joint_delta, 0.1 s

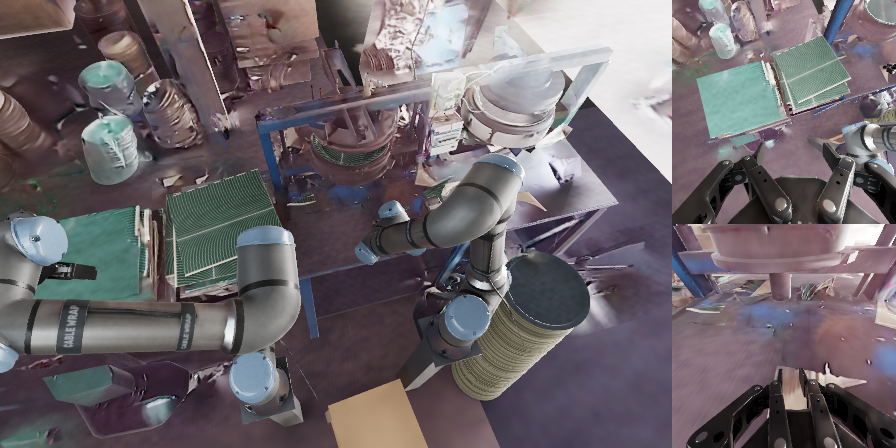R joints -54 -109 -130 -167 -68 201, 497 -239 5, 75 7 -66, 9 -100 -1, 28. L joints -6 -76 -77 -121 72 102, 247 608 515, 30 -10 -95, -30 -95 0, 88. Camera -231 138 1261, 52 -13 -85, -26 -97 0

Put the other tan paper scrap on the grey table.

R499495498508500499499 L500500500500500500499
